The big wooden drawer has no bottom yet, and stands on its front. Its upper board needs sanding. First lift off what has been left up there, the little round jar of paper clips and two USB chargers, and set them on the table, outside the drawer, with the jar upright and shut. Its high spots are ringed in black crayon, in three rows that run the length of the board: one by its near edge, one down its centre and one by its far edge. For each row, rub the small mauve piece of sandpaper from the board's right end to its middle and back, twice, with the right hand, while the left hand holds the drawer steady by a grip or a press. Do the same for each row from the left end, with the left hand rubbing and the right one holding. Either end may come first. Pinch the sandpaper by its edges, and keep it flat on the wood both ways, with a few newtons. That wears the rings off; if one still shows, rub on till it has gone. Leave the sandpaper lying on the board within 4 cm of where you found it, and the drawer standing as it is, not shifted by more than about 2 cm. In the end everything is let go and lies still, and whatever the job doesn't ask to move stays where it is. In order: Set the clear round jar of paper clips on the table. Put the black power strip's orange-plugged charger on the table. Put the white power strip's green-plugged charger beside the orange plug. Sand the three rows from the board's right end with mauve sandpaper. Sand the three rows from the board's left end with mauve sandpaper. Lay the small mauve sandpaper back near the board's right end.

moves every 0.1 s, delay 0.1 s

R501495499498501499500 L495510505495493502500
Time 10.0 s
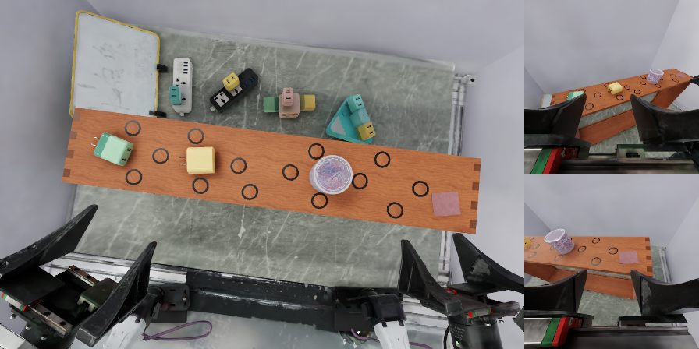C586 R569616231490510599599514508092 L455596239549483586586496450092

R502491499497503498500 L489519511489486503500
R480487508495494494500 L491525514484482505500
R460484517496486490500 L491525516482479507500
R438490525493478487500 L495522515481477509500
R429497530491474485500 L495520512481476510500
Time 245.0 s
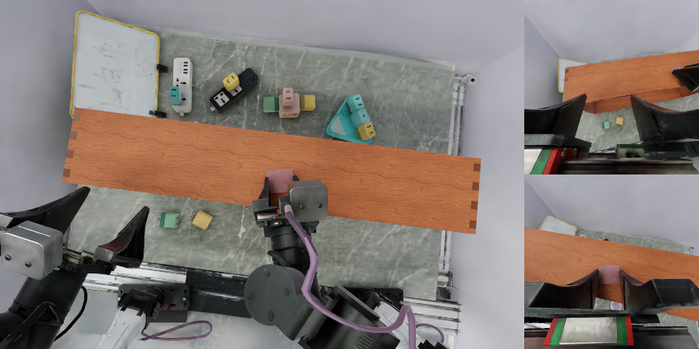C586 R509620257492534594600500508044 L447607249529528591595500470092

R509499496495500492490
R506488498497501495490
R500477502500501500490
R497478503503501502490
R497482503503501503490
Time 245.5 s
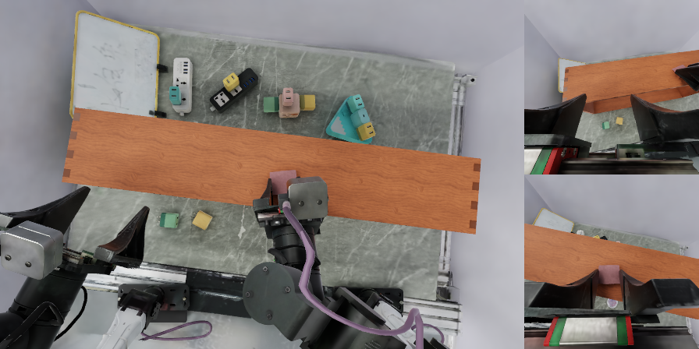C586 R509618257493537593600496509044 L447607249529528591595500470092

R499487502503501502490
R499487502503501502490
R499486502503501503490
R498486502503501503490
R499488502503501503490
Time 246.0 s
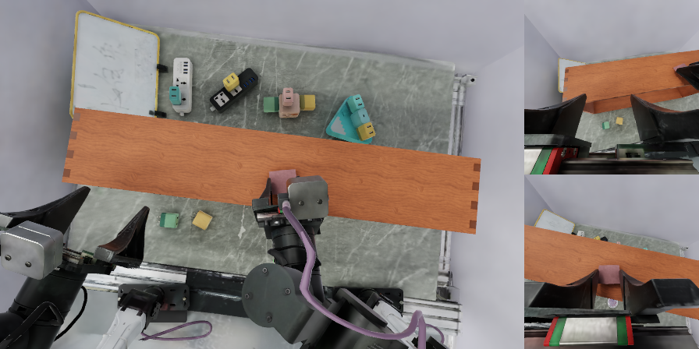C586 R509616257493537593600497509044 L447607249529528591595500470092

R499493502502501502490
R500498501
R500498501
R500498501
R500498501
R500498501
R500498501
hold
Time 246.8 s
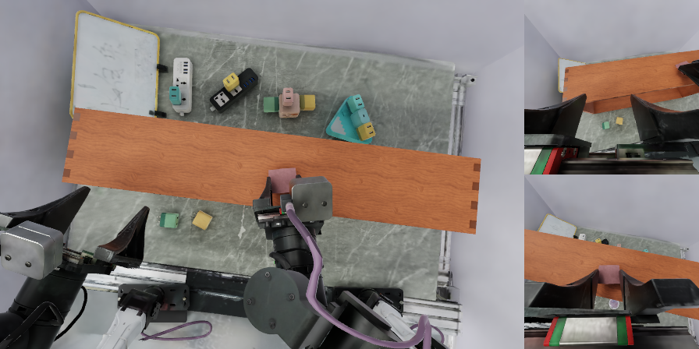C586 R509615257493535593600498508044 L447607249529528591595500470092

hold
hold
R505497499501497501490
R510495498501493501490
R532497493501489500490
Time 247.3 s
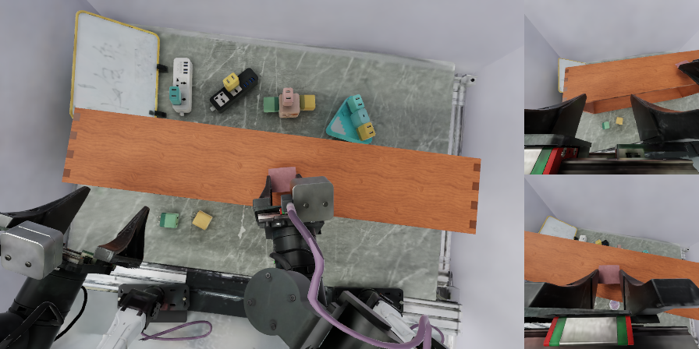C586 R509615258493534594600498509044 L447607249529528591595500470092

R552498486499485500490
R571496479499484500490
R575492475500482501490
R568497476499482501490
R558506478498482499490
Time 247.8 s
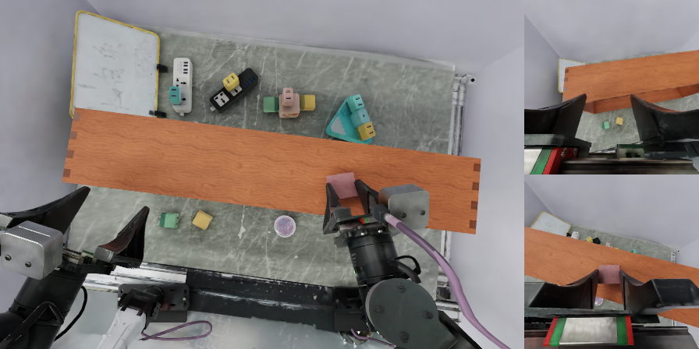C586 R540612252486533593599499515044 L447607249529528591595500470092

R544512483496482499490
R536517484495481498490
R530517484495481499490
R527515483496481499490
R527511485497484500490
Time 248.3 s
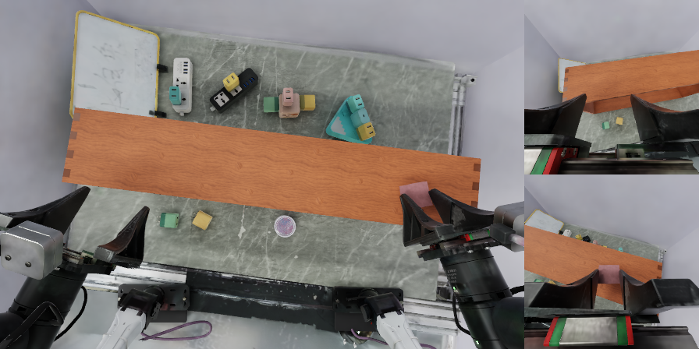C586 R566612249483533593598498518044 L447607249529528591595500470092

R528508487499487501490
R522510492500490501490
R514511495501493501490
R501516496500493501490
R496517497500494501490
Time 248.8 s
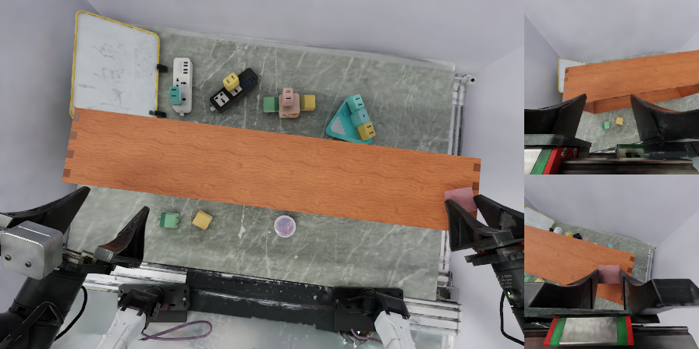C586 R580615247484534593598498518044 L447607249529528591595500470092

R494516496500495501490
R493515495499495502490
R492510495499495502523
R493507496500495502523
R493505497500495501520
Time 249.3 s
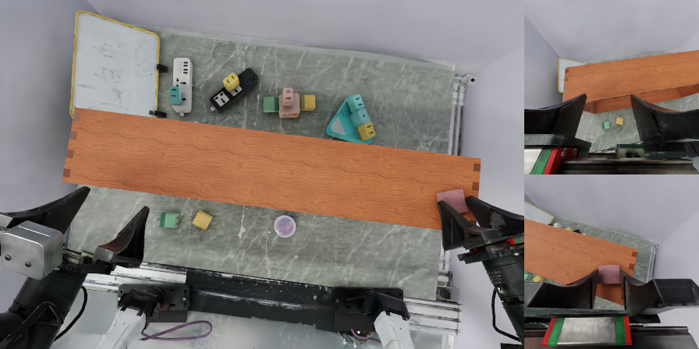C586 R580618246483535592598498518064 L447607249529528591595500470092

R493505497500495501500
R492504497500495501500
R492504497500495502500
R493504497500496502500
R495502498500497501500
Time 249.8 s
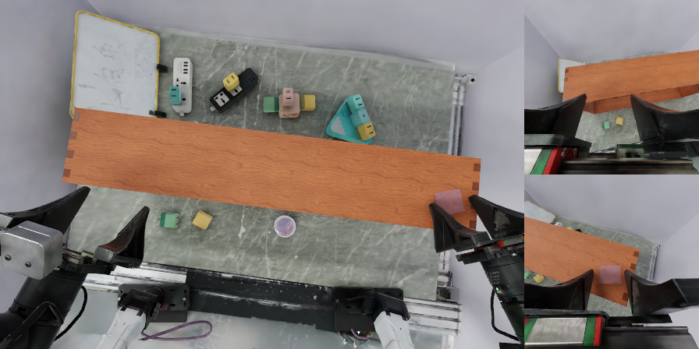C586 R579619246481535592598499521066 L447607249529528591595500470092

R497501499
hold
hold
R497500493494499502500
R494500485489498504500
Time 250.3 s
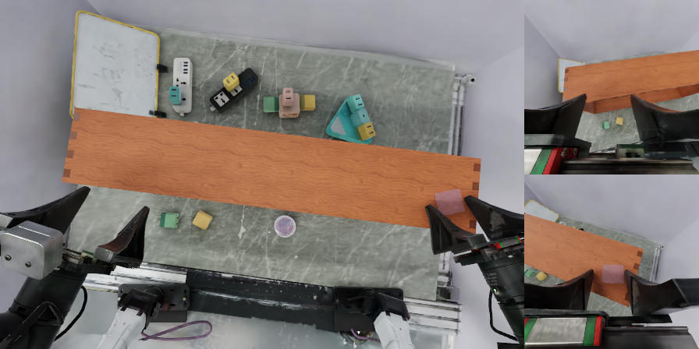C586 R578620245479535591597500523066 L447607249529528591595500470092

R492489470489497504526
R491478457492497503526
R497469460500500500519
R502465469506502498500
R502478481505501498500
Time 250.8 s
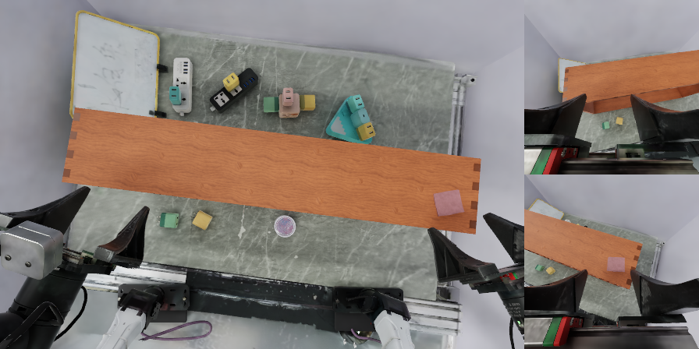C586 R578609236479536591597501522091 L447607249529528591595500470092

R500490490
R498499495
R497500496
R498500496
R499500497
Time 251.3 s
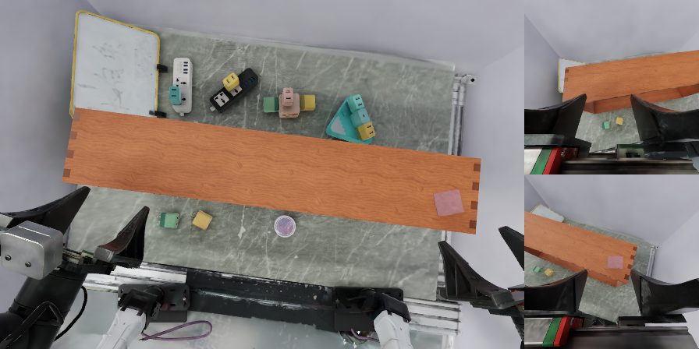C586 R578607233479533592597498523091 L447607249529528591595500470092

R499499497
R499499498
hold
hold
hold
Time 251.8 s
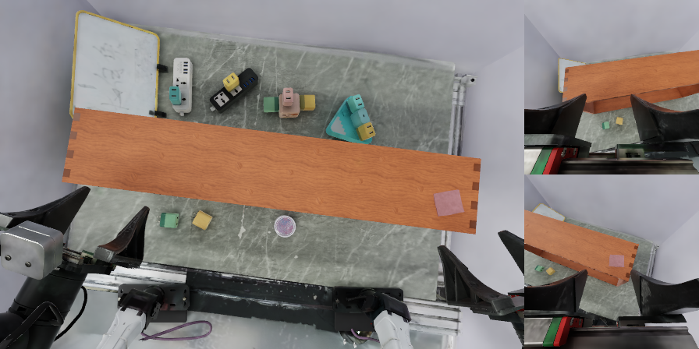C586 R578606232479534592597499523091 L447607249529528591595500470092

hold
hold
hold
hold
hold
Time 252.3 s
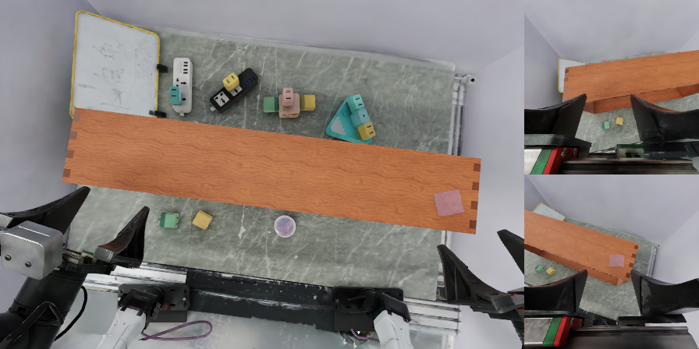C586 R578606232479534592597499523091 L447607249529528591595500470092

hold
hold
hold
hold
hold
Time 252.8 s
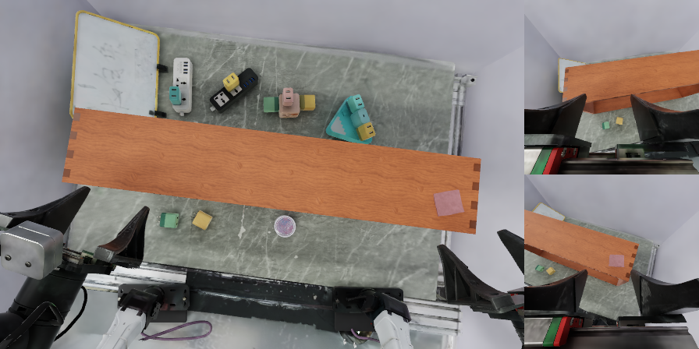C586 R578606232479534592597499523091 L447607249529528591595500470092

hold
hold
hold
hold
hold
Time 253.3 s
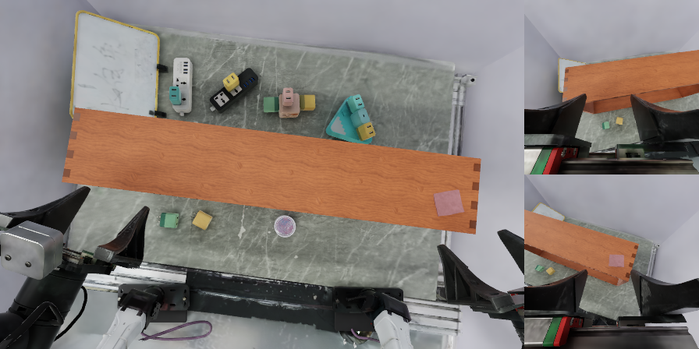C586 R578606232479534592597499523091 L447607249529528591595500470092

done
